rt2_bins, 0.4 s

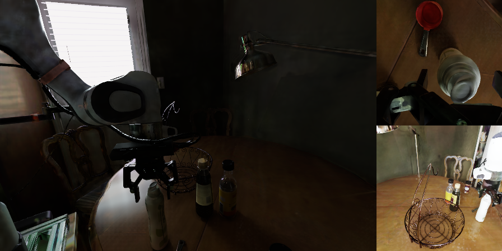R 332 -42 154, -10 -18 -98, -87 50 -1, 85. Camera 233 -406 466, 51 82 -27, 84 -54 -5

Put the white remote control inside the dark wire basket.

0 128 163 172 120 131 162 16
